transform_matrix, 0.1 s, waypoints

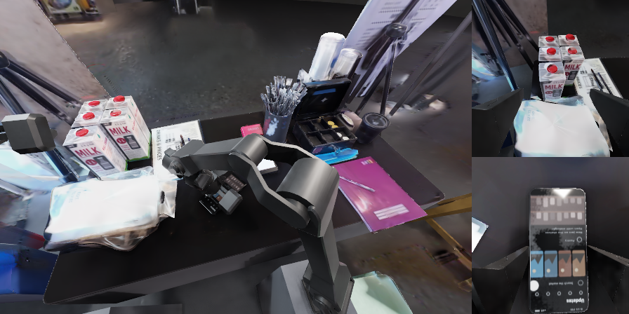R 310 -88 15, 20 -33 -92, -82 -57 2, 70. L 352 279 296, 79 0 -62, -1 -100 -1, 86. Camera 24 -80 535, 63 -13 -77, -20 -98 0
right matrix: 0.530 -0.824 0.201 0.310 -0.756 -0.566 -0.328 -0.088 0.385 0.022 -0.923 0.015; gripper: 0.070
left matrix: 0.617 -0.009 0.787 0.352 -0.010 -1.000 -0.003 0.279 0.787 -0.005 -0.617 0.296; gripper: 0.086

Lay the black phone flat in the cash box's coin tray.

right matrix: 0.534 -0.821 0.200 0.310 -0.756 -0.570 -0.323 -0.088 0.379 0.021 -0.925 0.020; gripper: 0.056
left matrix: 0.615 -0.009 0.788 0.352 -0.008 -1.000 -0.005 0.279 0.788 -0.004 -0.615 0.297
